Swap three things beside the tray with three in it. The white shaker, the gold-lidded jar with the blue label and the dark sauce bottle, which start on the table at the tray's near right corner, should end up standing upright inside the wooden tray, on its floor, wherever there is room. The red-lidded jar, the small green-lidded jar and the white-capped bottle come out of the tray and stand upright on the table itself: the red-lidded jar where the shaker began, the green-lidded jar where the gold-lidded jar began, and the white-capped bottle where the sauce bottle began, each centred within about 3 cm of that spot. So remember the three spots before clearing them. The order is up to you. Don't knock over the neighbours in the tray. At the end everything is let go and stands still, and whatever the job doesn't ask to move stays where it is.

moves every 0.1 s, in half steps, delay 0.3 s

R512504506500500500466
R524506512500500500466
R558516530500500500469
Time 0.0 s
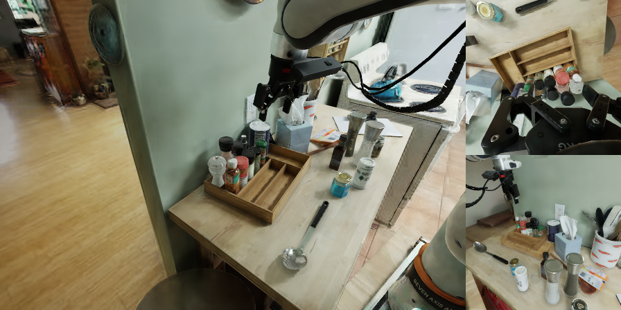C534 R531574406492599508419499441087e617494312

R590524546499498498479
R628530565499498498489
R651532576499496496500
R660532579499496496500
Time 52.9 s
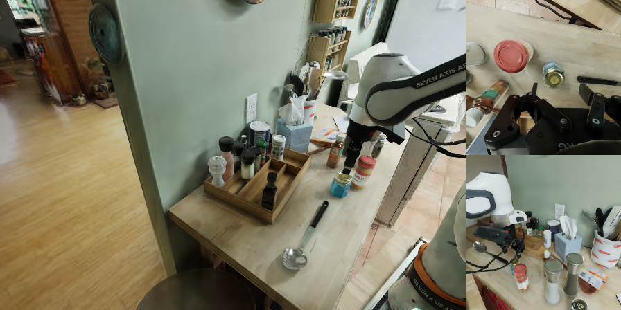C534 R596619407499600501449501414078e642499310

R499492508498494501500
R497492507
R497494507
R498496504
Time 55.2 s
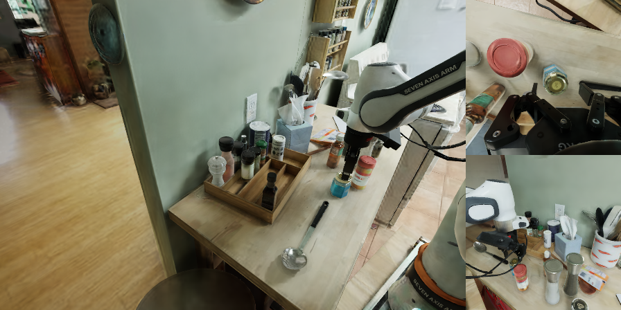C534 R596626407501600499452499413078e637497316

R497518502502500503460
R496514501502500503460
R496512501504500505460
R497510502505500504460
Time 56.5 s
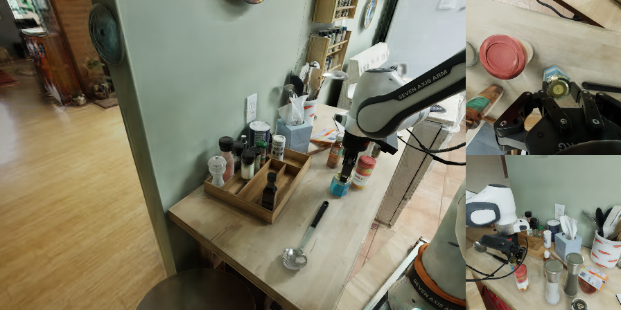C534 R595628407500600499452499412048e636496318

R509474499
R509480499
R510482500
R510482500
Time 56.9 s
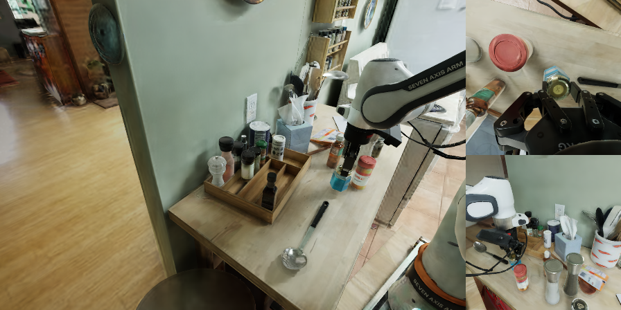C534 R595622407498600499452499412048e640498314

R508484501
R507488503
R506494501
R503498500
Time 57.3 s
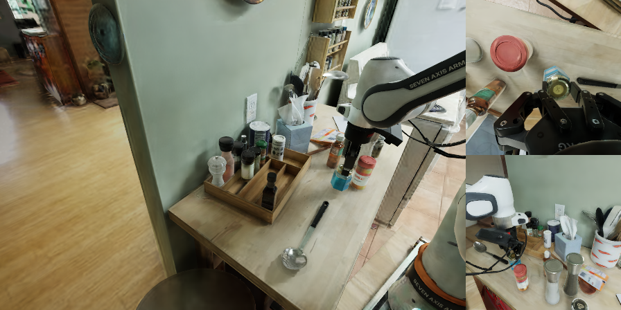C534 R595621407499600499452499412048e640498313

hold
hold
hold
hold
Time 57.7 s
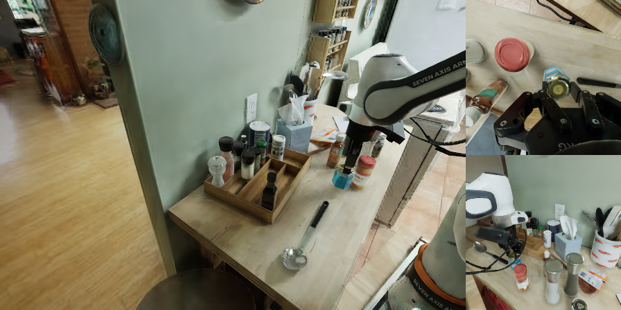C534 R596620407499600500452500412048e641498311

R491498509
R484496516500504500490
R459484542500512500490
R436474566499520498490
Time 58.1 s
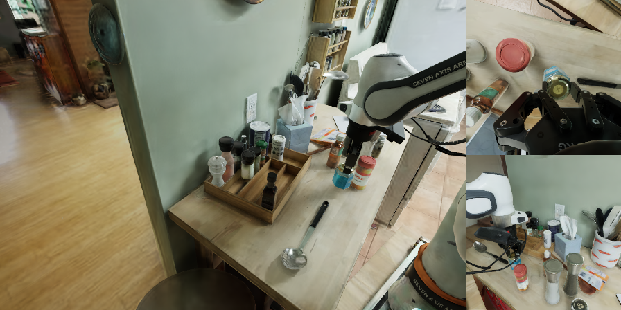C534 R596619407500600500452500412048e641498312

R407464594497540500490
R390462614496558498490
R387468623495566496490
R389478627494570495490
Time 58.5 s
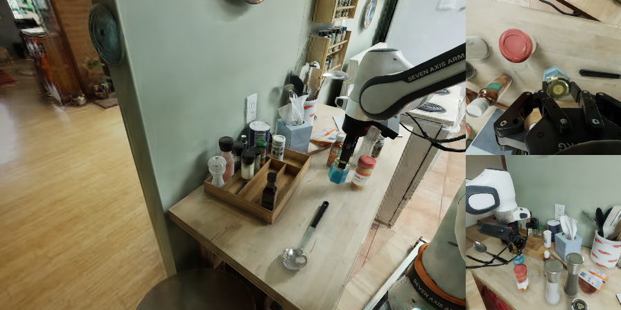C534 R591616412499600502446501416048e638497315

R402498617495562494490
R411510609495552494490
R425528594495538494490
R435540584496530495490
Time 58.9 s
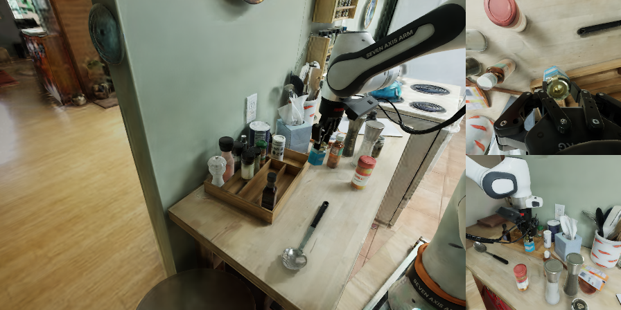C534 R577609425497600502424499434048e627494325

R452554564496520495490
R466564549498512497490
R479576535499506498490
R485582528
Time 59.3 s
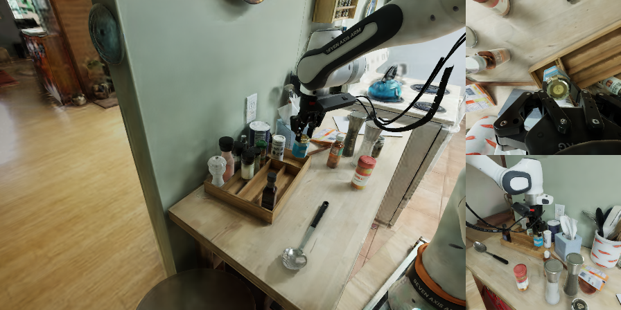C534 R565610439499600501411500454048e608496337

R490578524
R495570521
R496556518
R497546517
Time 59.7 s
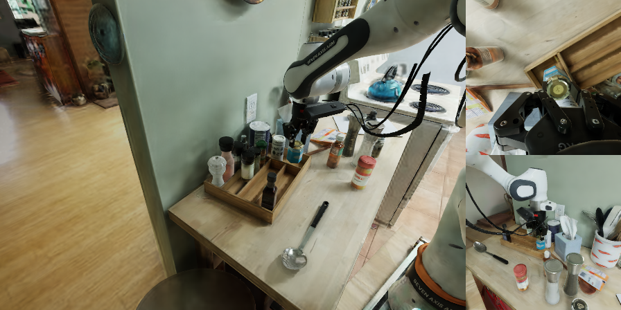C534 R562619442501600498409500458048e599498343

R499536516
R501530514504498505490
R508518511504498505490
R514510509504496505490
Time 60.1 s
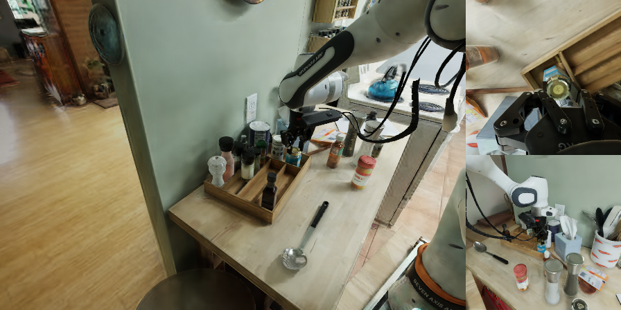C534 R561626442502600498409501459048e594500346

R513508508504496505490
R510508507504496505490
R506508505504496505490
R506508505504496505490
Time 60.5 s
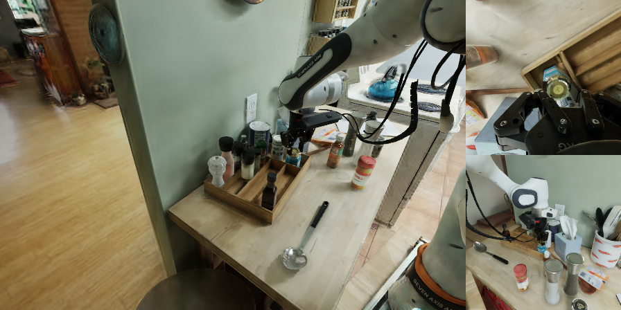C534 R562627443502600498409501459048e594501346

R505508504504496505490
R505508504
R505508504
R506508501
R504508499
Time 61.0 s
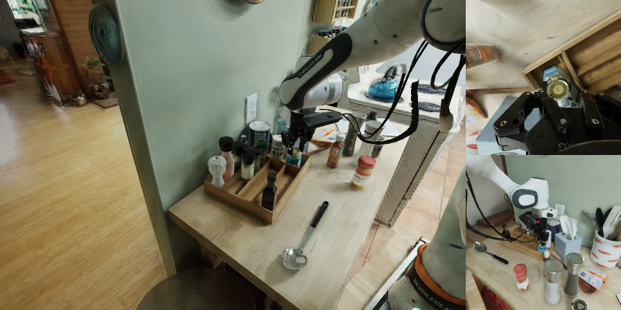C534 R562627443502600498409501458048e594501347

R503508500
R503508500
R503508500
R503508500
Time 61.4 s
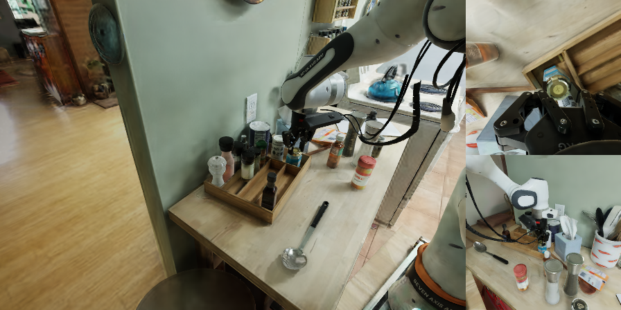C534 R562627443499600500410499457048e594500346

R503508500
R503508500500502497525
R503508500500502497525
R503508500500502497525
R502506499498502497518
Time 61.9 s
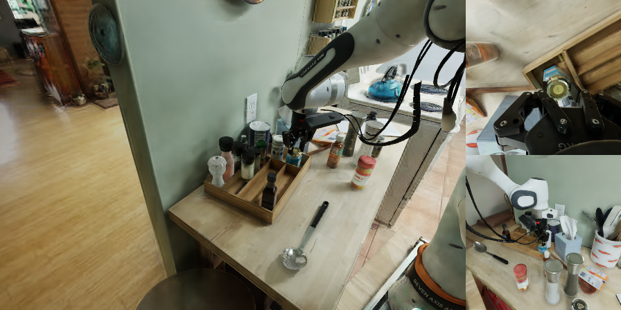C534 R562627443499600500410499457048e595500346

R501488502498500497509
R500470503
R494444502499504498500
R490420497498508497500
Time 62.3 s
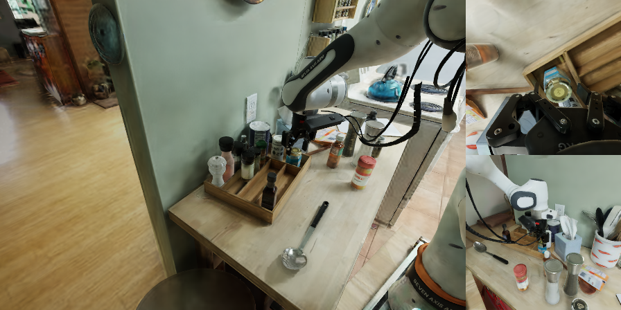C534 R563628443499600500410499457072e595500346

R471400487498528497487
R453392479498546497487
R433394479496570498490
R421402483496588498500
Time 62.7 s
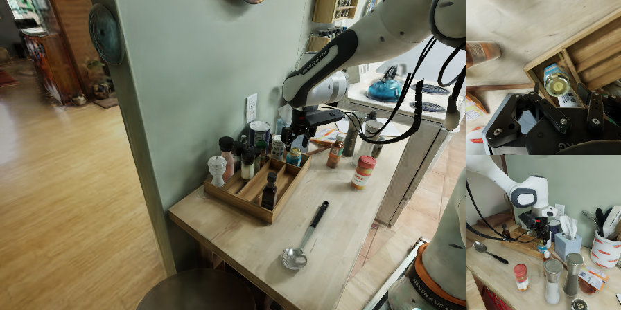C534 R562623444499600501409499459071e596499345

R414418490496598495500
R409430497495602494500
R410454501494592492500
R410472508496580491500
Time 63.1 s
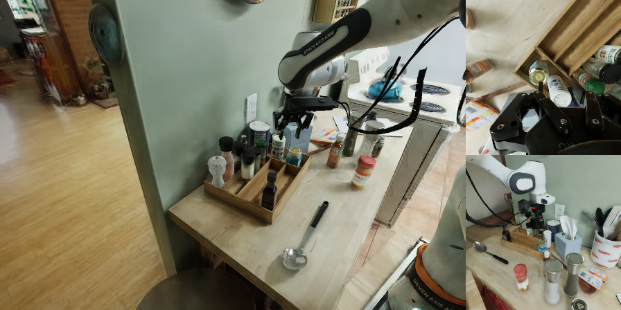C534 R552610442497600501400497493059e600498341

R419502511496562491500
R424526511496548491500
R447538509494530492500
R466540507495520494500
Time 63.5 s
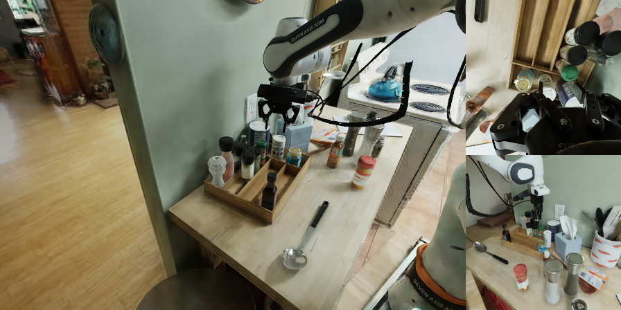C534 R538602442496600502407496536059e596498341

R480526507496512495500
R486510508498508497500
R486498505499506498500
R486492505499506498500
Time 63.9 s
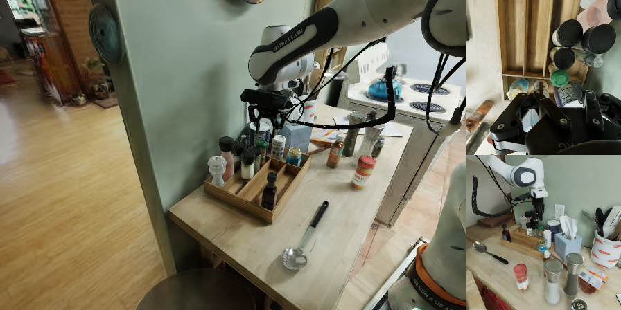C534 R532608442499600500413499549059e589501344

R488492504499506498500
R488494504499506498500
R491496501
R493500497
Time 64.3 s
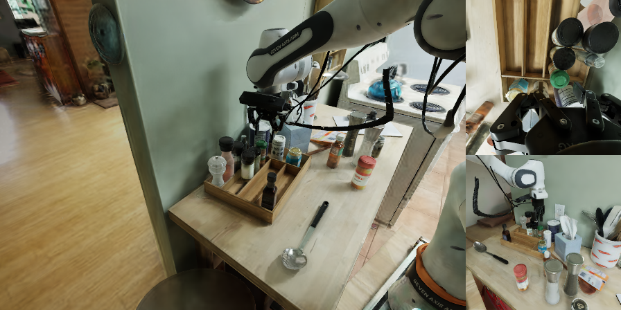C534 R531609443499600500413499549059e588502344

R498500497
hold
hold
hold
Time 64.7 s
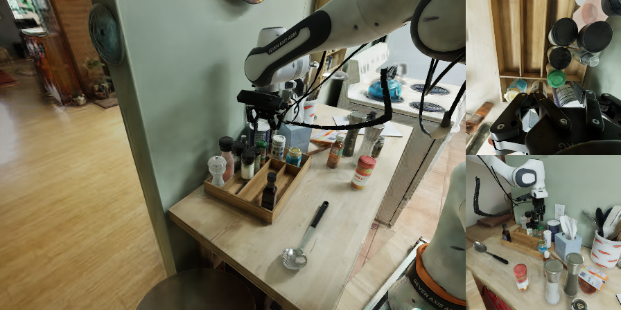C534 R530609443499600501414499551059e587502345

hold
hold
hold
hold
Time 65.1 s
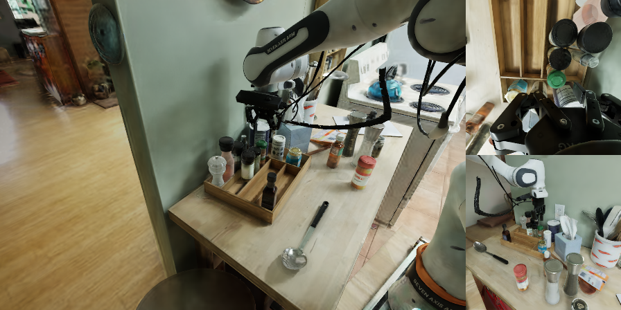C534 R530609443500600500414500552059e586503345

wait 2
R500510500
R498520501
R496538505
R494554509
R495558511
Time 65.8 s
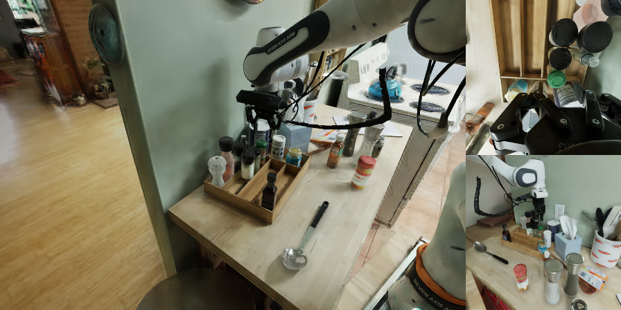C534 R530609443500600500414500552059e586503345

R497556512
R498546511504496502500
R500536510504494502500
R500526510505494504500
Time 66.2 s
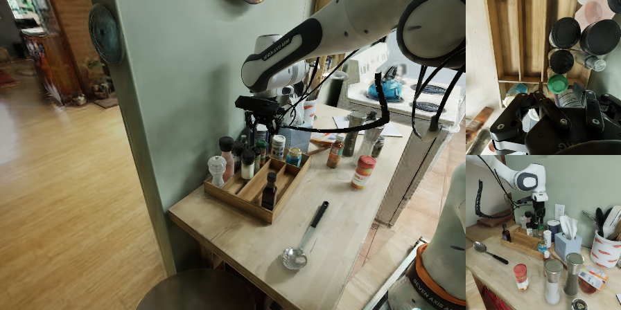C534 R529614443501600498415502553059e584504346

R500520507505494504500
R500514507505494504460
R501510504505494504460
R501508504505496504460
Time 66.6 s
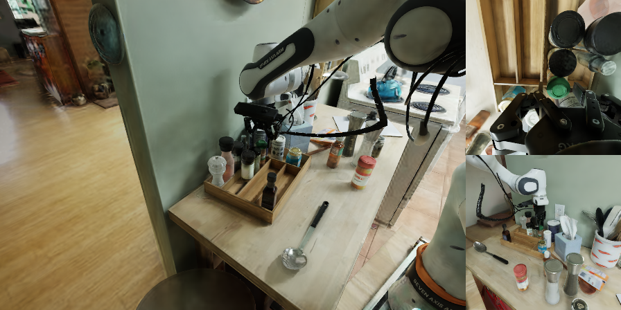C534 R529619444501600498415502553059e581506348

R502506503504496502460
R502506503504496502460
R502506503504496502460
R503494500502496503460
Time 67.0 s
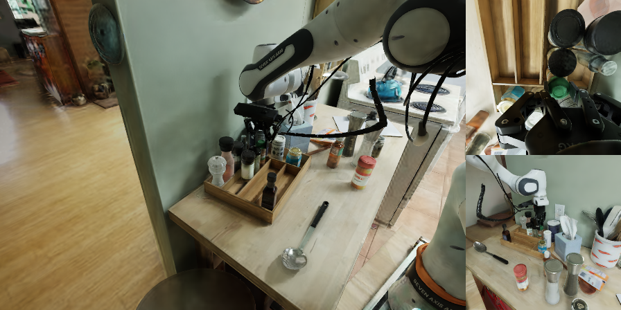C534 R529620444501600498415502553042e581506348

R504480499
R506450498
R506418498
R506406498
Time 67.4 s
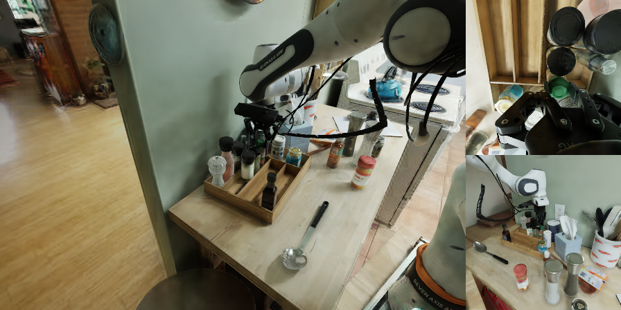C534 R528620445501600499414501552042e581506348

R509404496
R514428495
R515452497498500494490
R515472497500502493490
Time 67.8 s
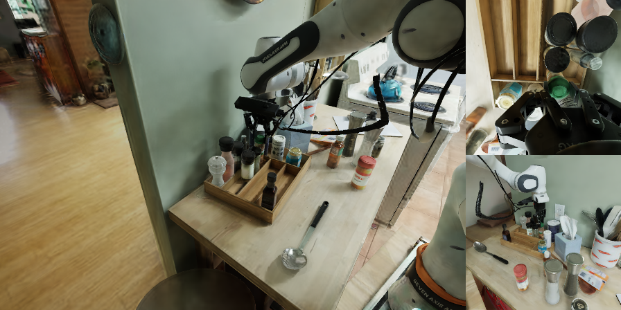C534 R528613445498600500414498551042e584504347

R513480498499502491490
R513482498500502493490
R512482499500502493490
R509482499500502493490
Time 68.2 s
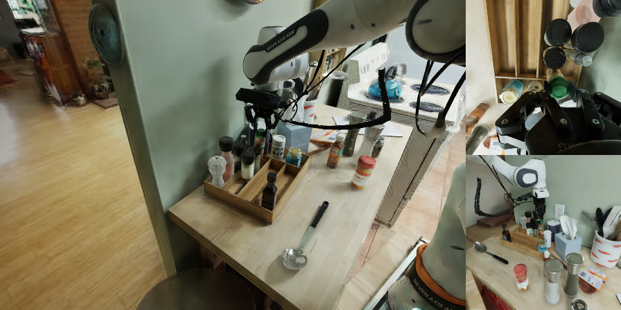C534 R528608445497600500414497551042e586503346

R503484498
R499488498
R499494498
hold
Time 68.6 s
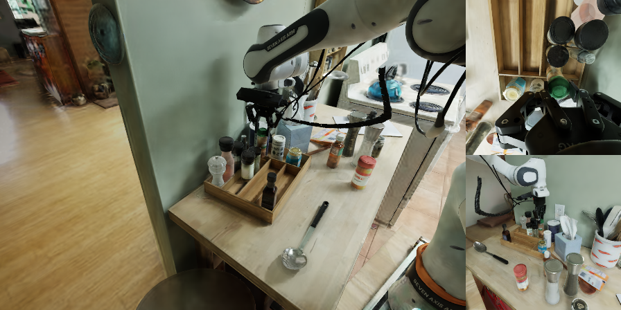C534 R529607445500600500414500551042e586503345

hold
hold
hold
hold
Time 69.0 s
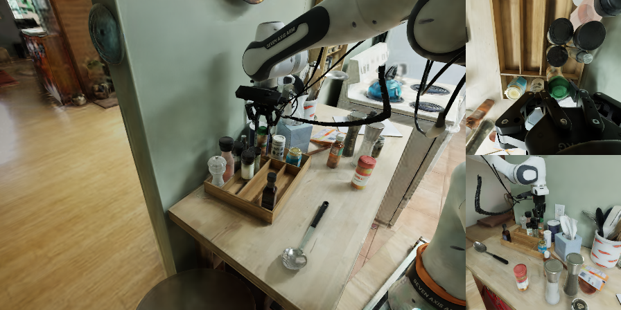C534 R529606445501600500414501551042e587502345

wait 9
R508496497
R516488496
R546478472
R576470448
R609468415
R630468389497502507490
R642480376499502508490
R644490372501500512490
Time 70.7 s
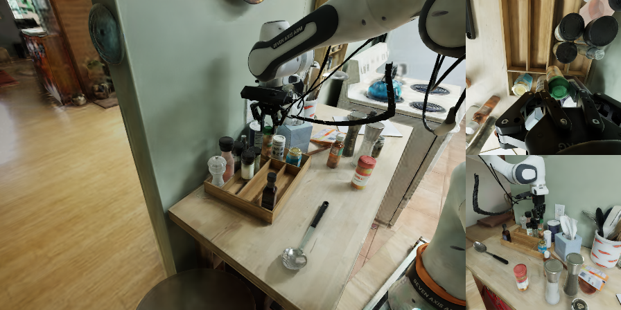C534 R534605444503600500414502551042e589501344

R643502380502500513490
R640512390503500515490
R636522405505500514490
R631530415507500513490
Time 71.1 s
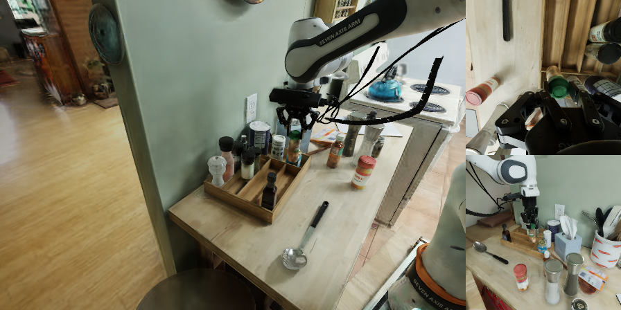C534 R559602428506600498415506552042e613495333

R619540432507500513490
R606546446505498511490e572524411
R585552464505498511490e542518435
R569554480507496510490
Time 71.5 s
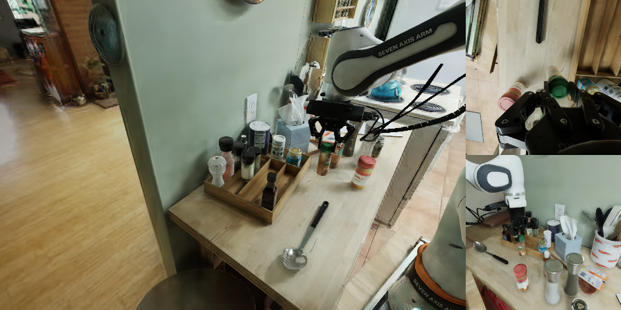C534 R582607415505600497415506552042e633496320

R543552494507496507490
R521548502506496505490
R506538508506496505490
R502532513505496504490
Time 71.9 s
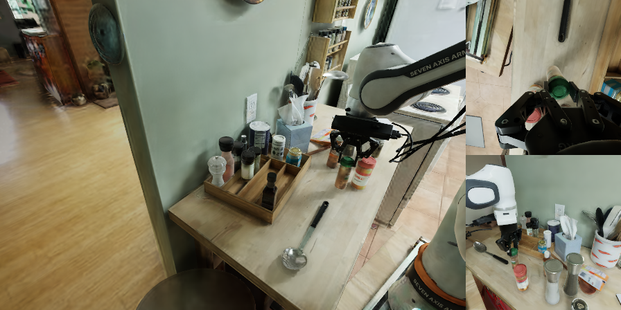C534 R596616408502600497415503553042e641498312

R504524516
R506518518
R502506516
R498498511
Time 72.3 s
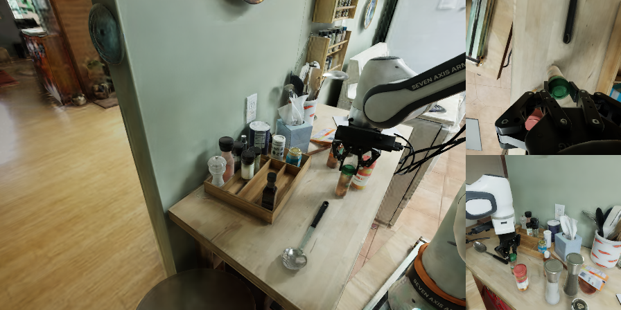C534 R597622406500600498415501553042e640498312

R498498511
R498498511
R498498511
R498498511
R498498511
R500500510
R502500506
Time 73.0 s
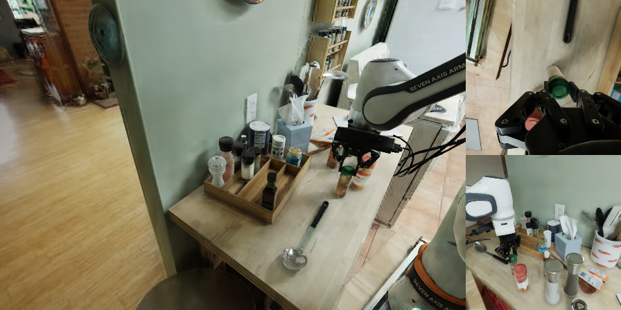C534 R596622406500600499415501552042e640498313

R502500503
R504500502
hold
hold
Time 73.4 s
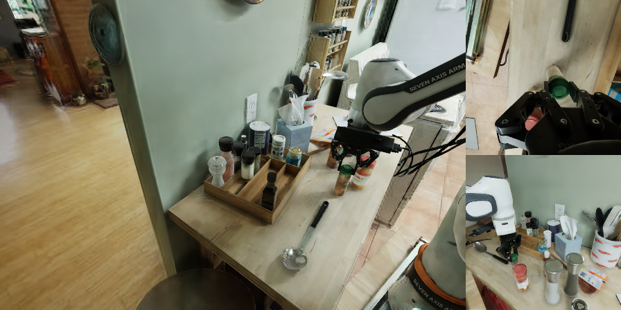C534 R596622407500600500414500551042e639497313

hold
hold
hold
R498498501500500500524
R498498501500500500524
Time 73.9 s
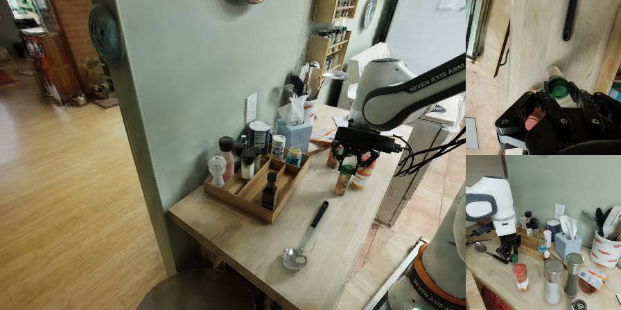C534 R596622407500600500414500551042e639497313

R498498501500500500524
R500498500500502500517
R500488500498502501508
R499478498
